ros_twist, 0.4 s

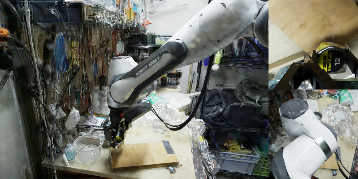R 646 62 66, 5 2 -100, -6 100 1, 54. Camera 209 528 506, 57 -75 -32, -79 -61 2

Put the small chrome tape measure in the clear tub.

twist: {linear: {x: 0.067, y: 0.049, z: 0.046}, angular: {x: 0.04, y: -0.10, z: 0.67}}
gripper: {position: 0.014}
